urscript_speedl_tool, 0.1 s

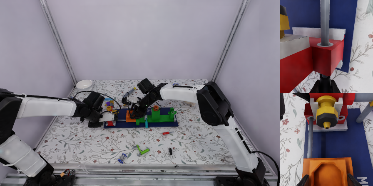R -56 590 518, -67 74 0, -1 -1 100, 50. L -228 608 483, 10 89 45, 1 45 -89, 12. Camera 660, -1 64 77, 100 2 0

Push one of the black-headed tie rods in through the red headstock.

speedl(in_tool([0.001, 0.010, 0.004, -0.12, -0.08, 0.05]), a=5) # right
rq_move(235) # right
speedl(in_tool([0.054, -0.003, 0.007, 0.02, 0.06, 0.01]), a=5) # left
rq_move(255) # left
